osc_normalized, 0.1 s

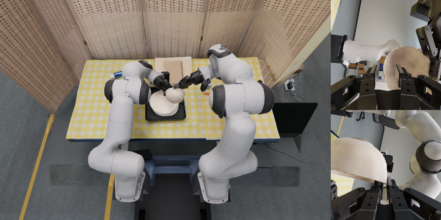R 431 -24 315, -43 90 -9, -18 2 98, 6. L 453 -4 202, -77 -62 15, 20 -2 98, 30. Camera -198 3 1233, 46 3 -89, 2 -100 -2

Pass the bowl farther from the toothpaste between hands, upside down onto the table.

[0.002, -0.034, -0.029, -0.005, 0.056, -0.029, 1.00, -0.014, 0.087, 0.023, 0.000, 0.000, 0.000, 0.30]
